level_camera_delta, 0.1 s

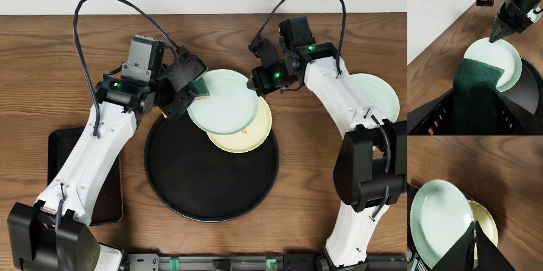R 118 776 419, -50 84 21, 80 35 49, 4. L -47 688 356, 44 79 43, 64 7 -77, 53. Camera 894, -1 94 34, 100 1 0

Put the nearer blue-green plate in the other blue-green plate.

R537486497503510501496 L500500500500500500461
